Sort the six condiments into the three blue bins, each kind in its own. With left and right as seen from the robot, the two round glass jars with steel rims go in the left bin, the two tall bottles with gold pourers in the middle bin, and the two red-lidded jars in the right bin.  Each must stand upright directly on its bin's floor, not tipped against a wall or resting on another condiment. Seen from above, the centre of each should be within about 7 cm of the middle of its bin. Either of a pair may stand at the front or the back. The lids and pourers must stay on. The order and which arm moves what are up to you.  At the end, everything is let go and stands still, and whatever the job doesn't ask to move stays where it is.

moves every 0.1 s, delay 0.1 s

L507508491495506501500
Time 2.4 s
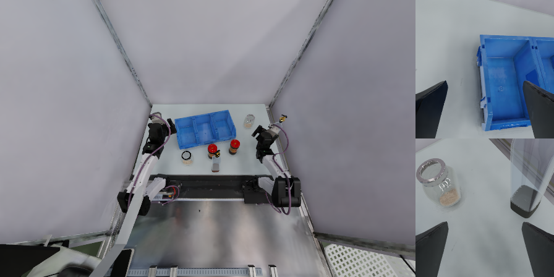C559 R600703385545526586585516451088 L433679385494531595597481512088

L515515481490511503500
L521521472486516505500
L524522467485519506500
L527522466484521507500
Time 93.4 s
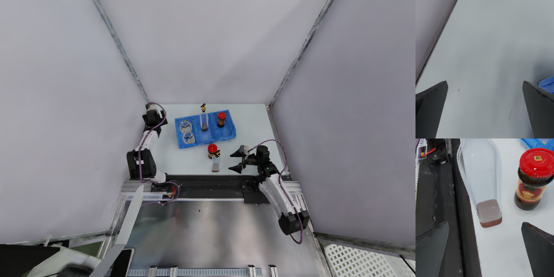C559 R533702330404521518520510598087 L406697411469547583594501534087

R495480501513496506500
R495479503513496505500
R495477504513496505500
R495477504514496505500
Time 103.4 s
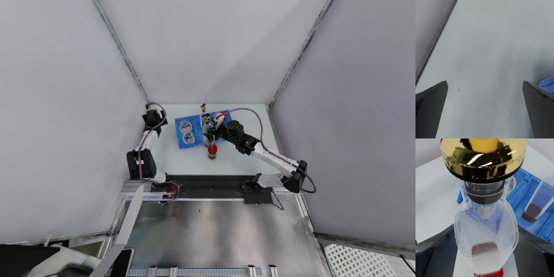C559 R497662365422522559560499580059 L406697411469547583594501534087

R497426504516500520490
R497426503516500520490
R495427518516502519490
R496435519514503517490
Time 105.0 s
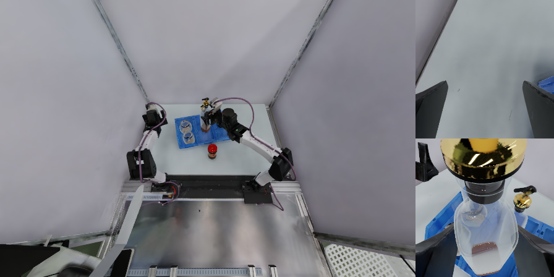C559 R494658395432508573573499568059 L406697411469547583594501534087

R502516523506510507490
R502526519505510506490
R501533518505510507490
R500526514505508506490
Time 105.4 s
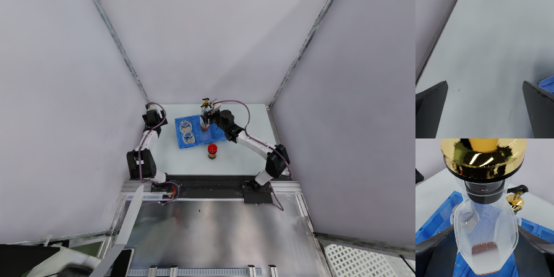C559 R495667400439507579579499562059 L406697411469547583594501534087

R499526510505507507490
R498523506506507507490
R497525505507507509490
R497518504507505508490
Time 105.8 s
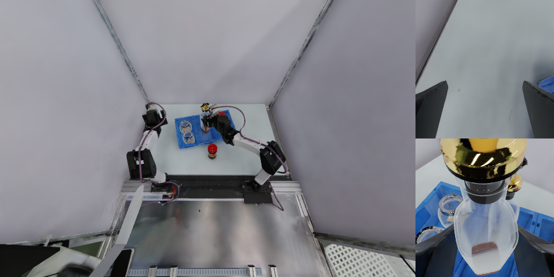C559 R495681404444509583583500556059 L406697411469547583594501534087

R497516502506504507490
R499511501506503507490
R500503500507503508490
R499502499507502507490
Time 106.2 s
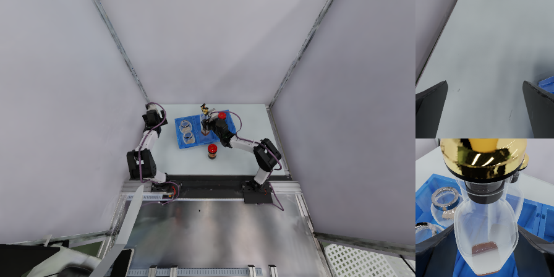C559 R494687404446508584584500554059 L406697411469547583594501534087

R499503499506502506490
R499504498506502506490
R500507498504501504490
R501509498503501503490
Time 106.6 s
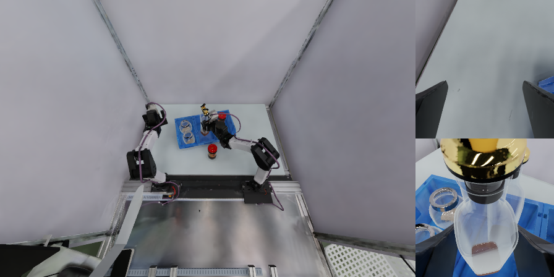C559 R494690405446507584584501554059 L406697411469547583594501534087

R502515497500501501490
R502518497499501500490
R503521497498501499490
R503522497498501498490
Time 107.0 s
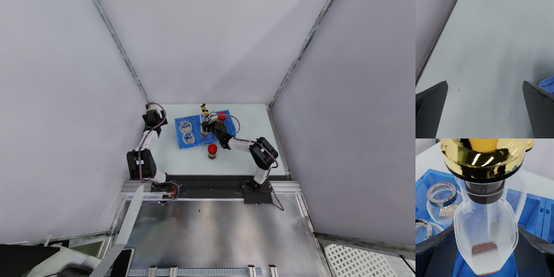C559 R494694405447509584584500554059 L406697411469547583594501534087

R504522496497500497490
R503522495497500497490
R503521495497500498490
R503520495498500498490
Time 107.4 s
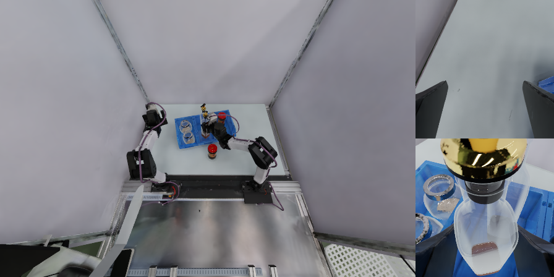C559 R494698405447513584584499554059 L406697411469547583594501534087

R503521495498500498490
R503520495498500498490
R503517495498500498530
R503514495499500499530
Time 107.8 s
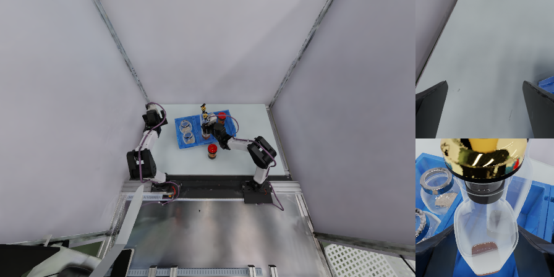C559 R494700405447516583584499554059 L406697411469547583594501534087

R503511495500500499528
R504517494497500498500
R505522493496500496500
R505524493495500495500
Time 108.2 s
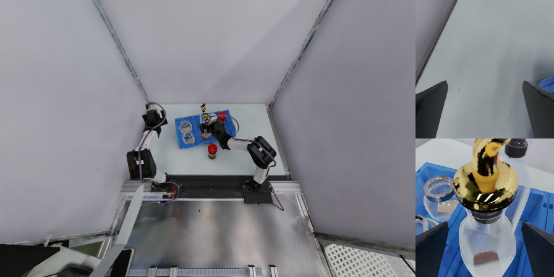C559 R494697405447511584584500554087 L406697411469547583594501534087

R505525493495500495500
R505523493495500495500
R504519495496500496500
R502512497497500497500
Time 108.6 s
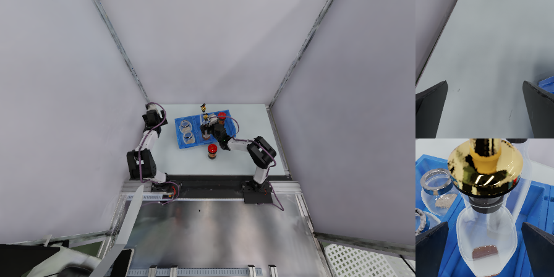C559 R495701404447514584584499554087 L406697411469547583594501534087

R501507499
R501506499
R501504500
R500503500
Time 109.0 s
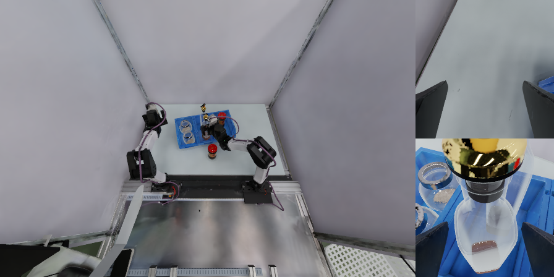C559 R495702404447516583584499554087 L406697411469547583594501534087

hold
hold
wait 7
R508497488
R516494476499500500500
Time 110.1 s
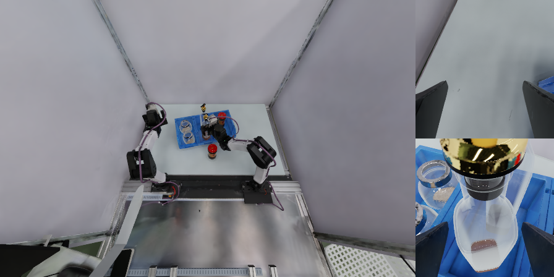C559 R496704402448518583585498553087 L406697411469547583594501534087

R518492473
R518479469498499500500
R517474467497499499500
R518483467494499498500
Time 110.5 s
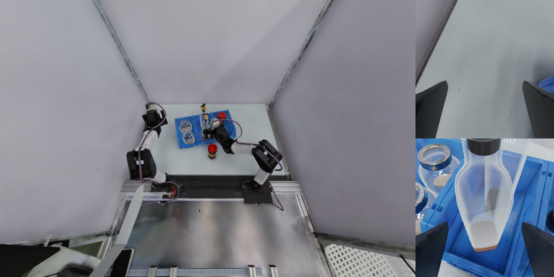C559 R501702395447521583584498554087 L406697411469547583594501534087

R518491463490497494500
R517498461486495492500
R515501457483492488500
R513500454481489488500
